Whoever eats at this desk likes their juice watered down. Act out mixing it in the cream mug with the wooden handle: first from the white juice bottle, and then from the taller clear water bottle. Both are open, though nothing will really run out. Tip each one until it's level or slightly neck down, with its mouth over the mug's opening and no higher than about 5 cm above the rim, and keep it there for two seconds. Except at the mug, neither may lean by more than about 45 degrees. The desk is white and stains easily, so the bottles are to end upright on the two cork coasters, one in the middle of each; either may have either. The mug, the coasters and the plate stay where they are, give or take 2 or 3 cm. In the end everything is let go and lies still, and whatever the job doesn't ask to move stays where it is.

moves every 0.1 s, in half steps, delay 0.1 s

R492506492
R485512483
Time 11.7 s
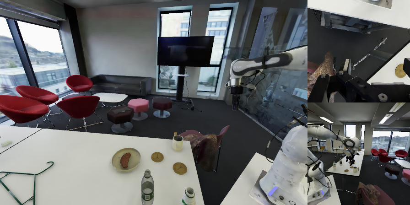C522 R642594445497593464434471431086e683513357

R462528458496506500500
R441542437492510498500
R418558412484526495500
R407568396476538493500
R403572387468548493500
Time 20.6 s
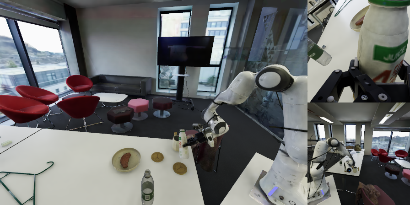C522 R552655431408536484507554584059e639525397

R516490509482500501490
R504490498486498503490
R498490494490496504490
R498490494492496504490
R498490494492496504490
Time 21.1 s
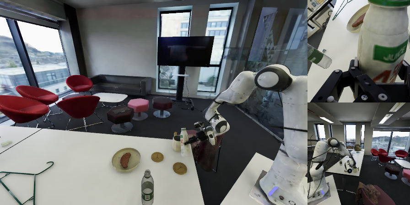C522 R554655433408536484509558581059e640525399

R498490494492496504490
R500492496494496504490
R502494500
hold
hold
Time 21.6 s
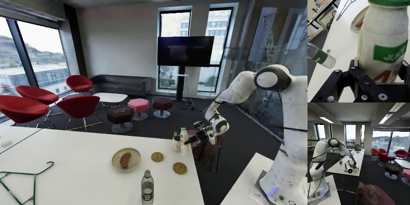C522 R554654432408534481507561579059e641525399

hold
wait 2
R496500496496502498490
R496500494492504498490
R491498488478508495490
R485498479468514493490
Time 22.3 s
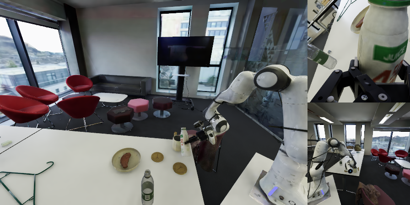C522 R554654432408534481508565576059e640525399

R479496475454518490490
R473494473447522487490
R471492475441526485490
R471492479439528483490
R471492487439528481490
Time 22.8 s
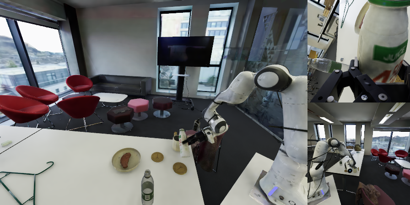C522 R550653428408533479520586547059e640525399

R470490493439528481490
R468488499439528481490
R468488505439528481490
R470490509443526483490
R471490513447526483490
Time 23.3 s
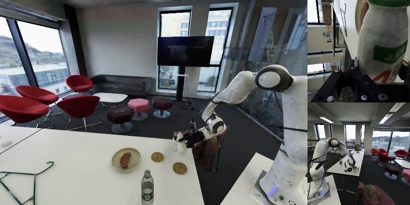C522 R545651427408533479533594504059e639525398

R475494513457522486490
R477496513465520486490
R481500511474516489490
R486502509482512491490
R490504506490508494490
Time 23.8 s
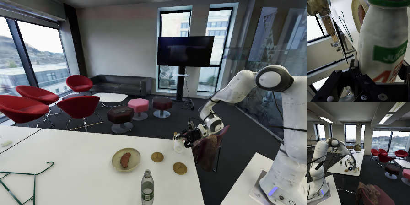C522 R542649429408534479538590479059e639525398

R494506504496506496490
R494508502500504496490
R496508502
R496506502
R496504502
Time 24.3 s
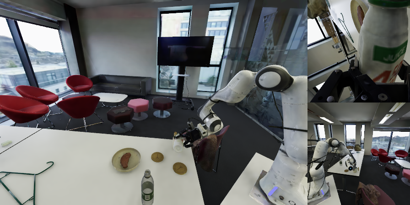C522 R541650430408534479539589476059e639525398

R496502502
hold
hold
hold
hold
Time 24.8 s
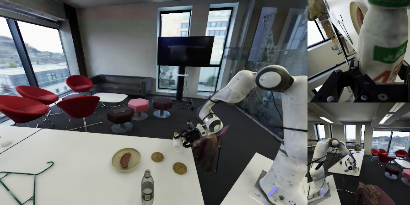C522 R541650430408535481539589476059e638525398

hold
hold
hold
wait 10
R502500496506498500490
R506500494510498502490
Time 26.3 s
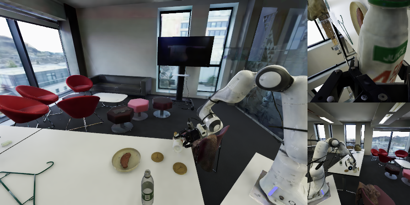C522 R541650430408535481539589477059e638525398

R513502489524492505490
R521506483536486508490
R529508481550482510490
R535506482559478513490
R537502486563476515490
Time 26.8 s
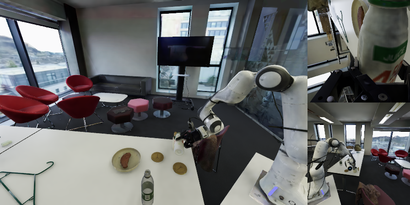C522 R543653428409536481536593503059e638525398

R537498490565474517490
R536494494565474517490
R536492498565474517490
R534492504565472517490
R534492508565470517490
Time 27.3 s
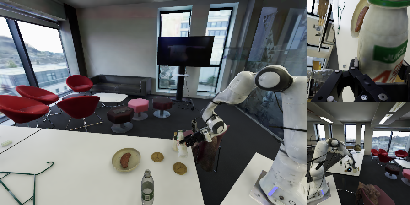C522 R548655430408536484525584548059e639525398

R530492509561472517490
R528494511557472515490
R504490506551476514490
R482488503545478512490
R436484497549482512490
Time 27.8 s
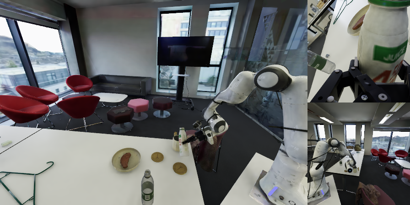C522 R551654433408536484510561579059e639525398

R396482497555488513490
R360492495564492509490
R338504494568496505490
R330520496566498503490
R332530502562500501490
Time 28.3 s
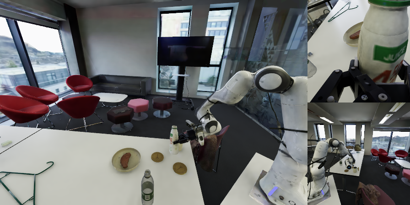C522 R527650432406533495503524597059e632528395

R355546509548502500490
R377556514536502498490
R415566520520502499490
R443570521510502498490
R467564520
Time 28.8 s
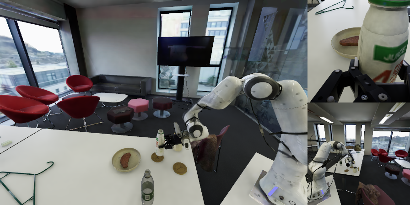C522 R507656431406533503503501600059e620536394

R481554517
R485540513
R490528510
R490520508
R492514508
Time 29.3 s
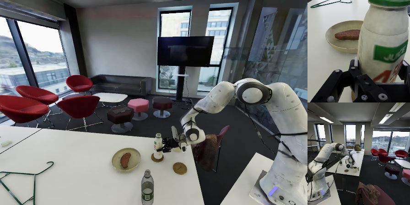C522 R505663433406535504504500600059e616541397

R492510506
R494508506
R494506506
R494506506
R494506506
R496506504
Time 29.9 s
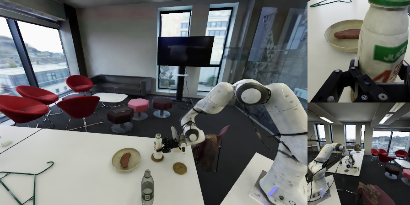C522 R505664433406535504504500600059e615542397

R496504504
R498502504
hold
hold
hold
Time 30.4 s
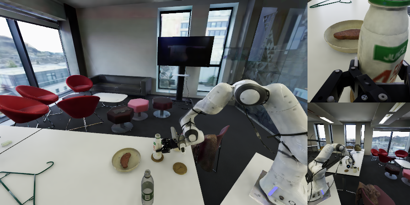C522 R504665433406534504504500600059e615543398

hold
hold
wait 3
R502500498500500500527
R502500498500500500527
R502500498500500500527
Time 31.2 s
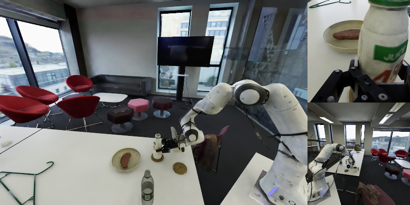C522 R504665434406534504504500600065e615543398

R502500498500500500520
R514496497500500500511
R526492497
R560478495
R592464492
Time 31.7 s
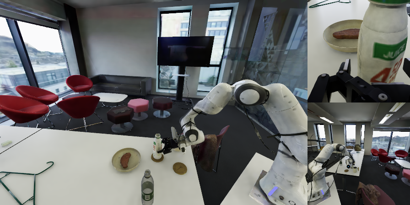C522 R506665434406534504505501600086e616542398

R613450487
R621438482502494498500
R596438450502488498500
R570440423502482498500
R534446379502472496500
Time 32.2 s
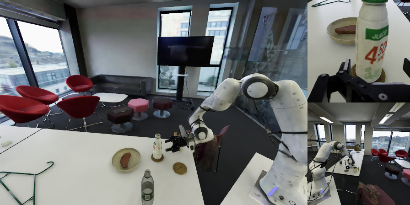C522 R521660432406534503503500600086e623534396

R509452348502462494500
R490458323502456492500
R483462315500454490500
R479468317501454488500
R476472323503454486500
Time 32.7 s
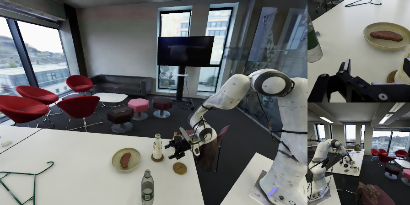C522 R518654402409536479477499597086e626528388

R472478329503454486500
R464484334505454486500
R451498354505460488500
R442512369505466488500
R436530403502478490500
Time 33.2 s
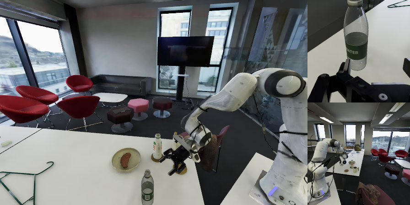C522 R511650371420540455451499587086e624528382

R435544429502488492500
R446546459502496494500
R455540478502498494500
R468528493
R478516499
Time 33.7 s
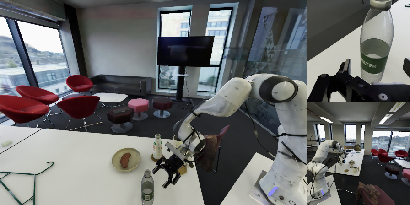C522 R503656361424542451446501584086e617533380

R486508499
R490504500
R494502498
R494502498
R498502496
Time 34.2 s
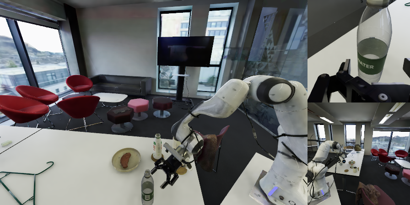C522 R501657361424543452446500584086e616534380

hold
hold
hold
hold
hold
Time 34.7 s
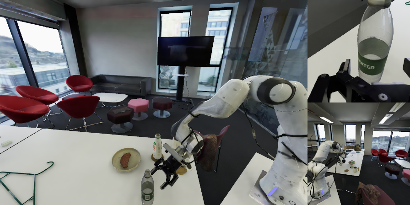C522 R501657361424544452446500584086e615535380

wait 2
R480510489
R465520478
R455528470
R463526474
R465524478
R467520484
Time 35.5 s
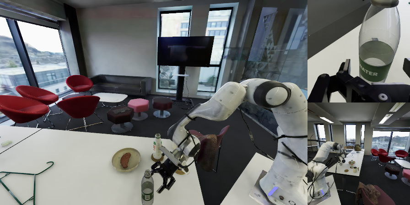C522 R496660357425544450445500583086e611539380

R467516486
R471514487
R475512487
R476510489
R478510491
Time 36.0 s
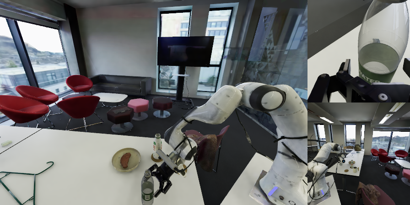C522 R492663354425544450445500583086e608542379

R478508491
R480508491
R486504493
R490502496
R494500498
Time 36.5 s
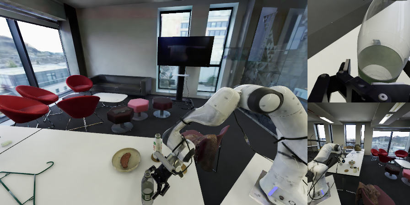C522 R490664353425544450445500583086e606544379

R494500500
R496498500
hold
hold
hold
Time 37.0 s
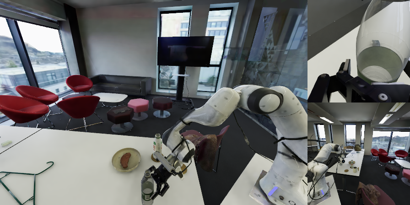C522 R489664353424544451446501584086e606544378

hold
hold
hold
R500500500502500502460
R500500500500500500460
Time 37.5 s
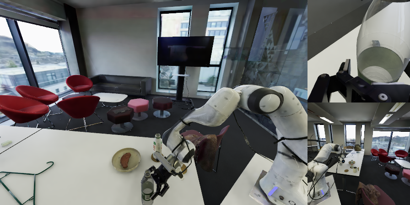C522 R489664353424544452446500584083e606544378

R500500500500500500460
R502500500500500500460
R502500500500500500460
R502502500500500500460
R504490500500500500460
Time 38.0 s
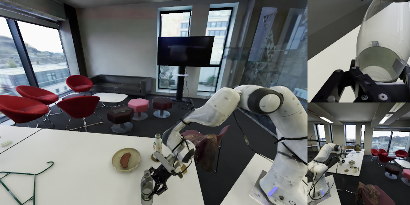C522 R489664353424543452446500584057e606544378

R504478500500500500460
R515456517500500500460
R529436531
R559432565500504500490
R588438592498508498490
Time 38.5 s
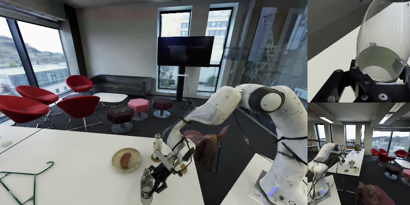C522 R489660356423543453448498585057e609541379

R615452613496512498490
R630460624496514498490
R638468625486520495490
R640470623480524495490
R639470619468530491490
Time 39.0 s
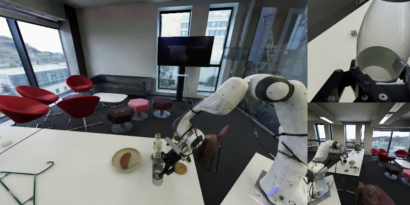C522 R507657382419546463459501591057e620532384

R635470616461534488490
R631472614455538488490
R629472612451540488490
R627476612446542489490
R625478610444542489490
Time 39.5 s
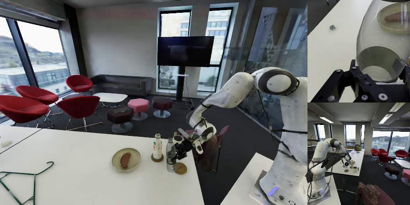C522 R529657408415546476487526596057e630526390

R615482601444540491490
R606484591446536493490
R589484572452528496490
R573486555458522496490
R553484532468514499490
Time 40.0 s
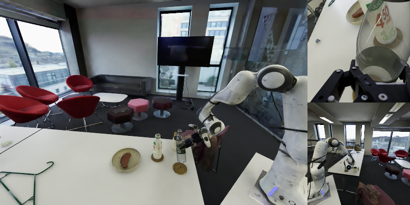C522 R547659429413546484512552585057e637525395

R537484516474508501490
R522482499482502501490
R514484491486498503490
R511484488490498504490
R511484488492498504490
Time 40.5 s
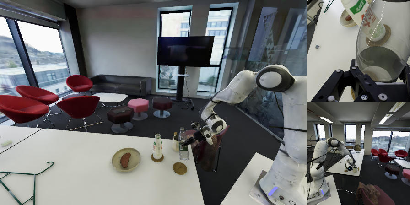C522 R550659432413546485516558580057e639525397

R511484488492498504490
R511484488492498504490
R510484492494498504490
R508486496
R506488498
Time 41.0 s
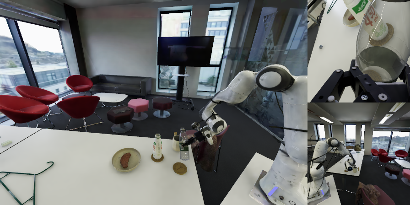C522 R551658431412544482515560578057e639524397

R502492498
R500496498
hold
hold
hold
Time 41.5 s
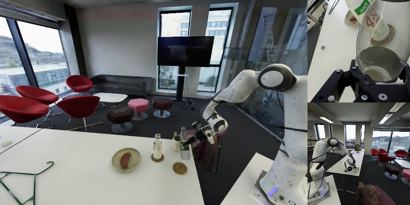C522 R552656431412544482514561578057e640524396

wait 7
R496502496494502498490
R494500492490504498490
R489498483476512493490
R485496475464518490490
R477492471451526488490
R473490471445530485490
